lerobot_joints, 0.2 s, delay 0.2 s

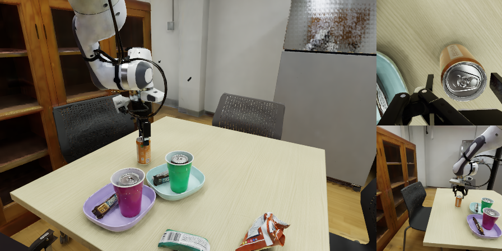R joints 5 44 6 -94 -7 137 58, 672 129 99, 0 0 -100, 71 71 0, 74. Camera -14 -329 481, 87 34 -36, 38 -93 2
{"j1.pos": 5.3, "j2.pos": 43.8, "j3.pos": 6.1, "j4.pos": -94.2, "j5.pos": -7.0, "j6.pos": 137.0, "j7.pos": 58.2, "grip.pos": 85}

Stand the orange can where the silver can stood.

{"j1.pos": 4.9, "j2.pos": 36.7, "j3.pos": 6.8, "j4.pos": -95.0, "j5.pos": -6.1, "j6.pos": 130.8, "j7.pos": 57.7, "grip.pos": 84}
